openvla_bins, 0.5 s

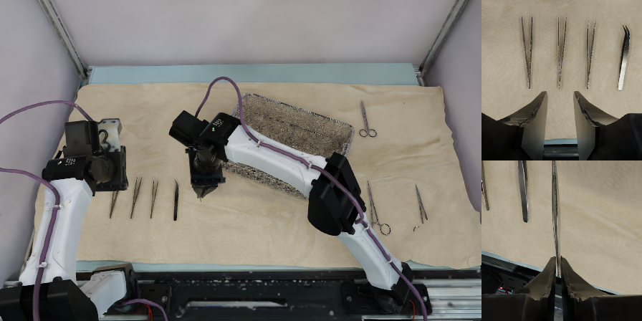R -100 76 926, -26 39 88, 96 -1 29, 4. L -293 51 900, 2 -3 100, 100 -3 -2, 25. Camera 934, -1 -52 -86

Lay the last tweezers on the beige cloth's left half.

121 153 164 123 144 128 0 128 128 128 128 128 128 81
